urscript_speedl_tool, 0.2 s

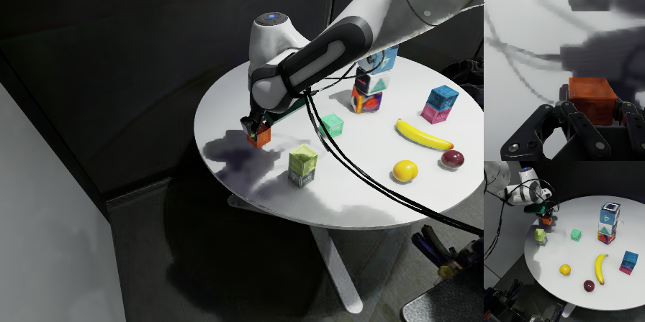R 8 573 664, -9 99 11, -80 0 -60, 48. Camera 657, -6 72 69, 100 9 0

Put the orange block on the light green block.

speedl(in_tool([-0.001, 0.001, 0.001, 0.00, 0.00, 0.00]), a=5)
rq_move(230)
